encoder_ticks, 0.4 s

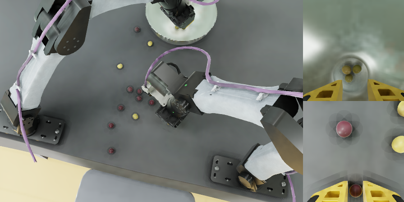R joints 63 88 42 -32 0 1, 126 -71 13, 10 17 -98, 88 -47 0, 13. L joints -41 132 111 -44 0 -1, 413 -45 64, 32 -26 -91, -64 -77 -1, 24. Camera -157 -78 858, 34 7 -94, 23 -97 0
2759,3047,2521,1683,2051,2055,13,1584,3549,3305,1546,2043,2041,24

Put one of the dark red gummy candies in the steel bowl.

2688,2933,2529,1651,2054,2056,0,1616,3287,3082,1595,2045,2045,24
